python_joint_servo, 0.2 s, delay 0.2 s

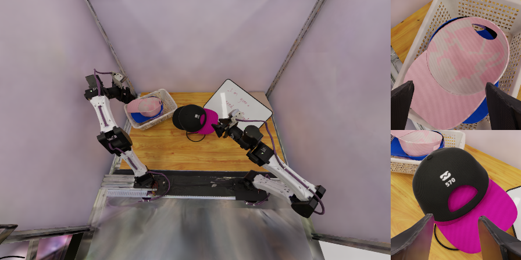R joints 44 45 49 -5 1 0, 235 -88 340, 74 68 -2, 68 -74 0, 43. L joints 29 111 124 -61 51 49, 458 430 311, 75 -47 -47, -58 -81 -12, 68. Camera -175 4 953, 51 3 -86, 2 -100 -2
right.servo_j([0.774, 0.790, 0.855, -0.082, 0.024, 0.005])
right.gripper.move(0.043)
left.servo_j([0.511, 1.939, 2.170, -1.065, 0.890, 0.847])
left.gripper.move(0.068)

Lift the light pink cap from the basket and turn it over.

right.gripper.move(0.042)
left.servo_j([0.366, 1.977, 2.105, -1.143, 0.787, 0.850])
left.gripper.move(0.059)
